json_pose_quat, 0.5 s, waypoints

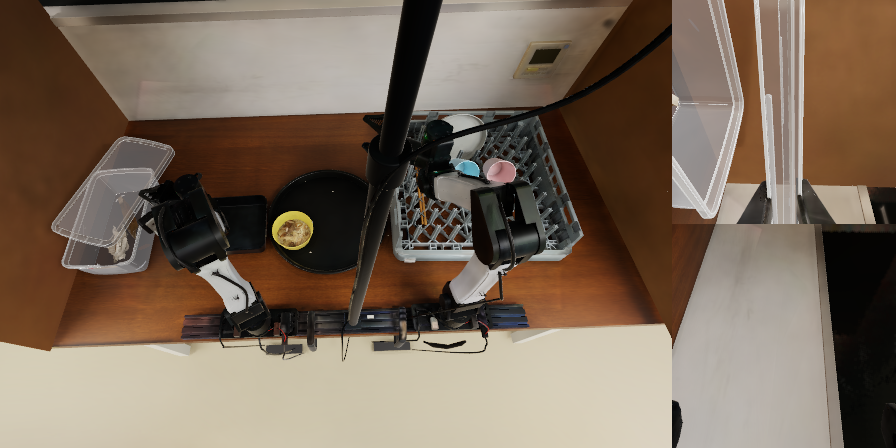R 414 -48 269, 54 84 -1, 0 1 100, 93. L 309 536 183, 30 95 -6, 2 5 100, 12. Camera -191 42 916, 47 0 -88, -3 -100 -2
{"right": {"position": [0.414, -0.048, 0.269], "rotation": [0.201, 0.198, 0.683, 0.674], "gripper": 0.093}, "left": {"position": [0.309, 0.536, 0.183], "rotation": [0.102, 0.111, 0.718, 0.680], "gripper": 0.012}}

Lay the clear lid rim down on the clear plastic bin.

{"right": {"position": [0.419, -0.050, 0.265], "rotation": [0.194, 0.207, 0.681, 0.675], "gripper": 0.094}, "left": {"position": [0.312, 0.609, 0.136], "rotation": [-0.016, -0.002, 0.732, 0.682], "gripper": 0.000}}
